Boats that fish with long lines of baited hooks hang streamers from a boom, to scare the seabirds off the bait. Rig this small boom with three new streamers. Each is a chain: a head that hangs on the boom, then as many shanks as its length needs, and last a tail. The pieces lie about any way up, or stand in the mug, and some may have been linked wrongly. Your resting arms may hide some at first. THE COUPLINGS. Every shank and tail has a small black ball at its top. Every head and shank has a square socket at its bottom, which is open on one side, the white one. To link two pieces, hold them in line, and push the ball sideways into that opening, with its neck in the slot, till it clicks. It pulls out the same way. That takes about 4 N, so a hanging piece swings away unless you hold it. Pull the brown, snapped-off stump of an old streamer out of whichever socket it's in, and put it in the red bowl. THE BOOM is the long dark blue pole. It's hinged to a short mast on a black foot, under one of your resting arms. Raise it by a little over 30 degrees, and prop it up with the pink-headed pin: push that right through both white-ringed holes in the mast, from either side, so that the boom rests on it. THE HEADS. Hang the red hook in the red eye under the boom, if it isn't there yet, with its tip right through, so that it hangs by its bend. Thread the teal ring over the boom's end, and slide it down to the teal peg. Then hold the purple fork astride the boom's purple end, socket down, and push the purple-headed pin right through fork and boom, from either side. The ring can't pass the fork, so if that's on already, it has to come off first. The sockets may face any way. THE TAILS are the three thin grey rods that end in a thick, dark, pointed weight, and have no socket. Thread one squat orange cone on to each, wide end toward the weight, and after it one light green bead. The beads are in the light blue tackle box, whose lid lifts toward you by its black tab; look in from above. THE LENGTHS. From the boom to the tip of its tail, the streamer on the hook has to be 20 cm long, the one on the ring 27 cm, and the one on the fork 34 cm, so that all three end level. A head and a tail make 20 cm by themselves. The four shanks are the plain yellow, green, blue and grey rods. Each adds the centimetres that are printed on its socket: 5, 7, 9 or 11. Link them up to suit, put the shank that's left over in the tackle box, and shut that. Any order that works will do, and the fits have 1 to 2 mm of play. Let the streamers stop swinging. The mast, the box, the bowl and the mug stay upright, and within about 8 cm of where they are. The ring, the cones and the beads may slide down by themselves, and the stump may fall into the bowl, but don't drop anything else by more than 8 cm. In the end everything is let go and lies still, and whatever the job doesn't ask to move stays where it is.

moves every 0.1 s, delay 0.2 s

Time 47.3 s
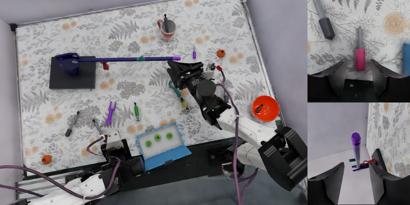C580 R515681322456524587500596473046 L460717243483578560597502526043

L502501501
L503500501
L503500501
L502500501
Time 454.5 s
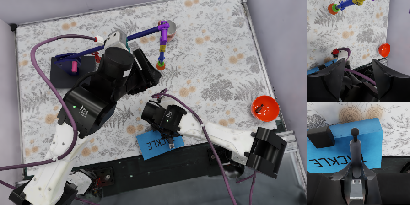C580 R518706256501600500599499516014 L497645296540572557580442516050

R553519499502506504490 L502588455471497518500
R547521497502505503490 L503595456469497520500
R532516498501504502490 L502596457469497521500
R522511499501504502490 L501593458471498521500
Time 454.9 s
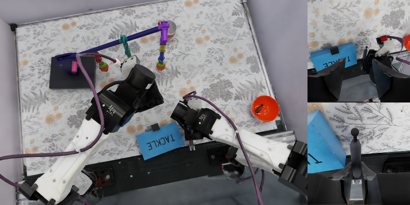C580 R541711254501600500600499506014 L499670281527591533588463529050

R510504501501502502490 L497579461475499519500
R504502502 L495566464479499517500
R500499502 L494549471483499513500
R499498503 L494539474486499511500
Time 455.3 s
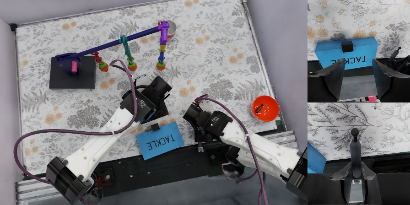C580 R548714253502600499600498502014 L500694272510599510593487534050

R498497503 L494526480490499509500
R498497503 L494518484492499507500
R498497503 L494514486493499506500
R498497503 L494513487493499506500
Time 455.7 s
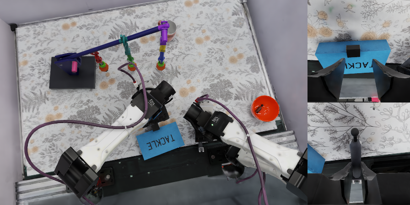C580 R548714253502600499600498503014 L500700269505600504594494535050

R498498502 L494513486494499506500
R498498501 L494513486494499506500
L494511488494499505500
L495508491496499504500
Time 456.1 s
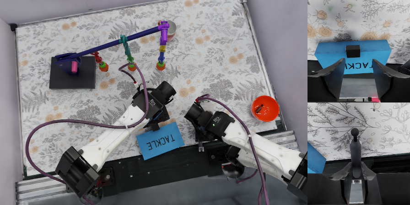C580 R548714253500600500600500503014 L500701268504600503594495535050

L495504495497499503500
L497501497
L498499498
hold
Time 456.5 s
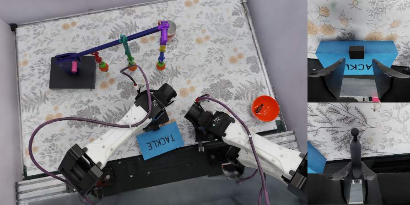C580 R548714253500600500600500503015 L499703266501600500593499536050

hold
hold
hold
hold
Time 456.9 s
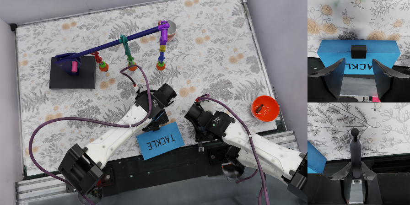C580 R548714253500600500600500503015 L498703266500600499593501536050

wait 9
L503501502501500499500
L504503503502500498500
L506508505502500497500
L507513506503500496500
L504518504502500498500
L501521501
L499518499500500500500
L498516498499500501500
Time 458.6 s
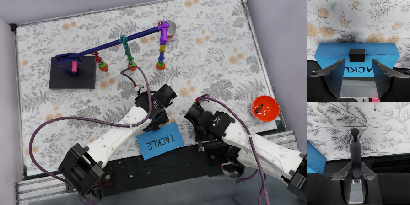C580 R548714253500600500600500503015 L499706266501600500593499536050

L499512498
L499510499
L499509499
L499508499
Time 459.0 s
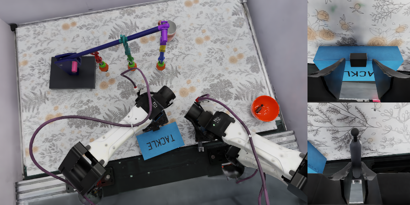C580 R548714253500600500600500503015 L498709266501600499593499536050

L499507499499500500495
L499507499499500501495
L500506499499500501495
L500504500499500500495
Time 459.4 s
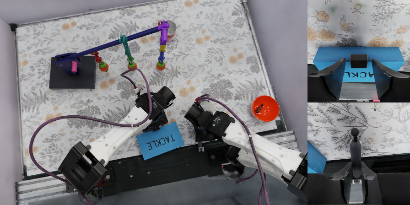C580 R548714253500600500600500503015 L498710265500600499593500536046

L500502500500500500495
L500500500500500500495
L500499500500500500495
L500499500500500500495
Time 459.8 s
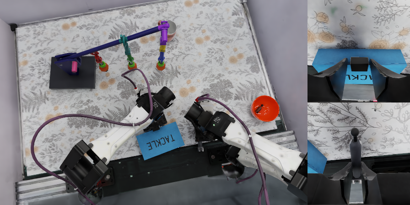C580 R547714253500600500600500503015 L498711265500600498593501536041

L500499501500500500495
L500499501500500500495
L501499501500500499495
L501499501501500499495
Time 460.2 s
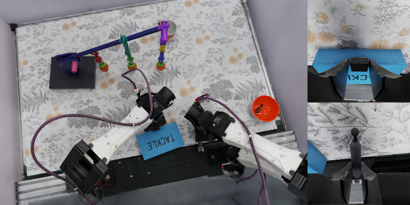C580 R547714253500600500600500503015 L498711265500600498593501536034

L501499501501500499495
L500499500500501500495
L500499500500500500495
L500499500500500500495
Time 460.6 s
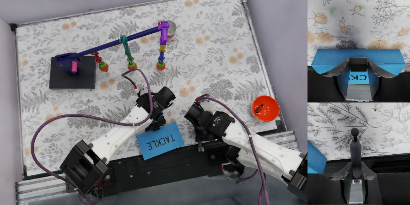C580 R547714253500600500600500503015 L498711265501600499593500536030

L500499500500500500495
L500499500500500500508
hold
hold
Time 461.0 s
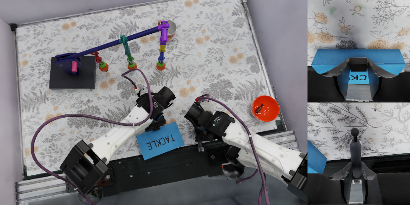C580 R547714253500600500600500503015 L498711265501600499593500536030

hold
L498496499500500501500
L495493497500500503500
L493483494500499505500
L491474490501498506500
L492463486502498507500
L493455483504497506500
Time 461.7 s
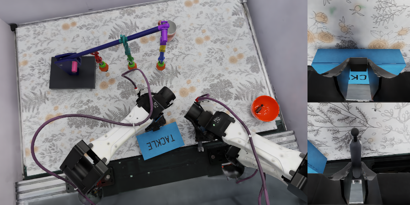C580 R547714253500600500600500503015 L498710265499600499593501536030

L496450478505496505500
L498449474505496505500
L501453469505495504500
L503457467505495504500
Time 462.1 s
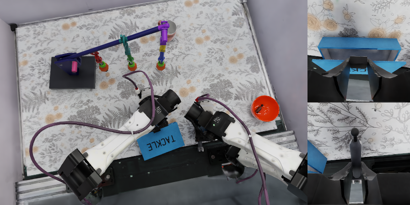C580 R547714253500600500600500503015 L499700263496600505593502536030

L505463464506495503500
L507467462506495502500
L510473461506495501500
L512478460506495500500
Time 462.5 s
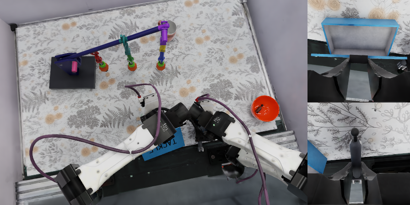C580 R547714253500600500600500503015 L503689253493599513593502537030

L514485460506495500500
L516491461506495499500
L516497463506496499500
L515501468505497499500
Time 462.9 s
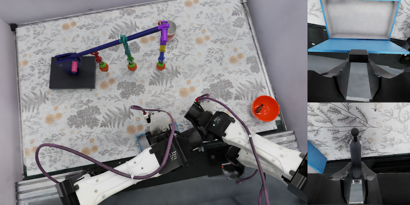C580 R547714253500600500600500503015 L508684239492598518593501537030

L511503475504499500500
L507504482503500501500
L504503492503500501500
L501502498503499501500
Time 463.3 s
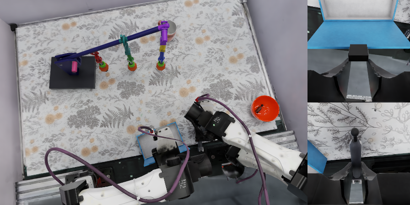C580 R547714253500600500600500503015 L512684229493598520594499535030

L500502502503499501500
L500502504503498501508
L499502504503498501500
L499502505502498501500
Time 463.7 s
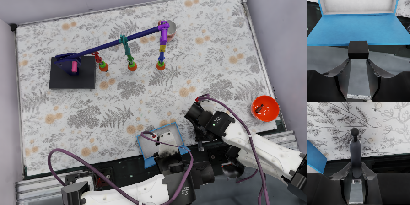C580 R547714253500600500600500503015 L512685227493598521594499534028

L499502505502499501508
L499502504
L499502502
L500501501501500501508
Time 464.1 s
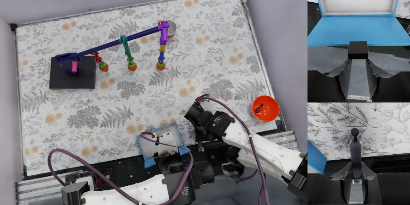C580 R547714253500600500600500503015 L512685227493597522594499535026

L500501501
hold
L499500500500500500508
hold
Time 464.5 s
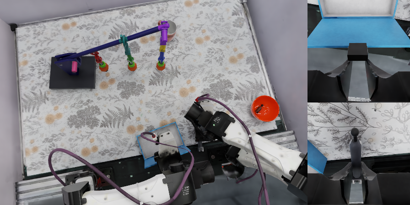C580 R547714253500600500600500503015 L512685228492597522594499535024

hold
L499499500500500500508
hold
R500501500 L499501501500500501530
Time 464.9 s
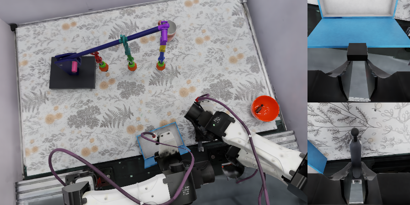C580 R547714253500600500600500503015 L512685228492597522594499535023

L498502501500500501530
L499501501500500501522
R499500500 L499500500
L498497499
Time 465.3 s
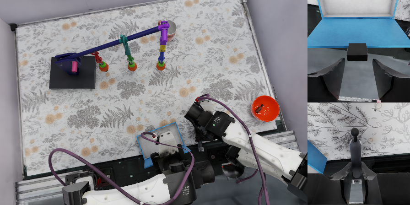C580 R547714253500600500600500503015 L512685228492597523594499535052

L497494499
L493489497499500503500
L489484497499499504500
L489479500499497503500
L488478504499495503500
L487480514499492500500
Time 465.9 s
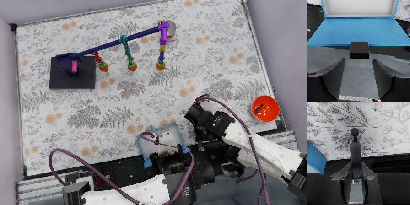C580 R547714253500600500600500503015 L511682228491597523594501535052

L486483524500488498500
L478491537500483497500
L472492543501481496500
L462496547501479496500
